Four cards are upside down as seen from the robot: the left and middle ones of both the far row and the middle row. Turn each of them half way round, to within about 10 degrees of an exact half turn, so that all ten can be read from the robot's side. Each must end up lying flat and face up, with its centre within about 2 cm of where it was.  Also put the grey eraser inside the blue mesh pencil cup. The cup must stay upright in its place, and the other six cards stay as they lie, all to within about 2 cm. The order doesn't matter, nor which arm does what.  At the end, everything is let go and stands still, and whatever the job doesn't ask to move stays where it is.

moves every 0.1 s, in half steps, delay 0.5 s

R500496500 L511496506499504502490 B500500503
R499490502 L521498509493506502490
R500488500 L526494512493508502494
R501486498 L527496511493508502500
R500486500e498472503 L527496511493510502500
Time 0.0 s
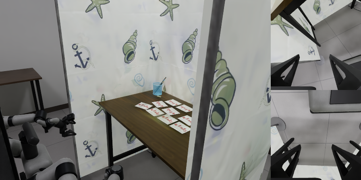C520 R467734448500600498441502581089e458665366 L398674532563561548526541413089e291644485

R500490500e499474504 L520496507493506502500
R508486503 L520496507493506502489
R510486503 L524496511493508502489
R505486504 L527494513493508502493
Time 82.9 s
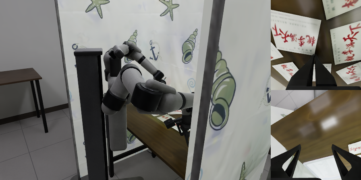C520 R561637447499600498485502599089e510557390 L556654571506600495403505478003e485546578

L497504495
L496502497
L496502497
L496502499
L496502499
L496502497
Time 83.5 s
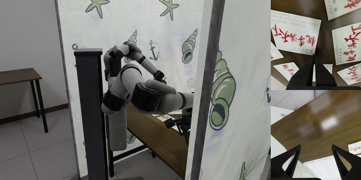C520 R561637447499600498485502599089e510557390 L556654571507600495403505478003e486546578

L496502497
L496502499
L496502499
L496502497
L498502502500508502500
L497502504500516502500
L500502512500528500500
L501502516500536502500
L504502521502538502500
L508502522502538502500
L511502520502538502500
L513502518501538504500
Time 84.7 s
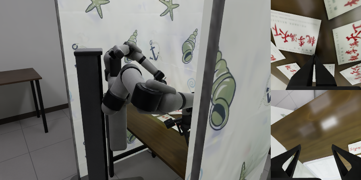C520 R561637447499600498485502599089e510557390 L558654571508600494401507485003e486546578

L512502514501538504500
L514502513502538502500
L512502510502538502500
L514502511502538502500
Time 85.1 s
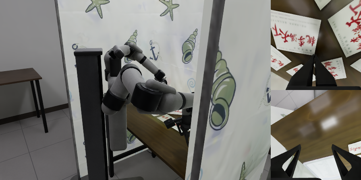C520 R561637447499600498485502599089e510557390 L560654574507599492401507512003e488547578

L513502508502538502500
L513504506502538500500
L513504504502538500500
L514504502502538502500
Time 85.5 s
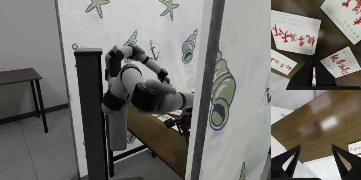C520 R561637447499600498485502599089e510557390 L564654576503600491408507538003e493550577

L512504500500540502500
L513504498500540502500
L509504497500532502500
L509504497502526500500
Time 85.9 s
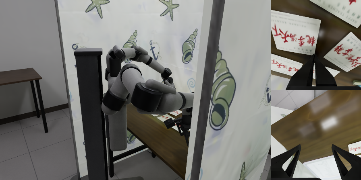C520 R561637447499600498485502599089e510557390 L567654577501600492421506561003e499553576

L502498498502514500500
L498492498
L496484499
L498476502
